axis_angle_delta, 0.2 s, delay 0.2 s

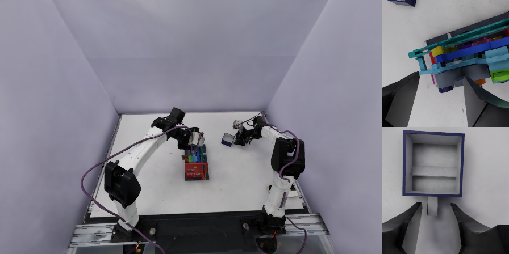R 477 -278 40, 34 64 -69, 89 -45 1, 37. L 362 15 211, 2 -71 -70, -89 31 -33, 59. Camera -55 41 878, 62 -2 -79, -4 -100 0

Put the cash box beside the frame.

right position: -0.2 0.5 -1.2; rotation: -0.56 0.66 -0.50 2.1; gripper: 3.6
left position: 0.0 0.0 0.0; gripper: 6.0
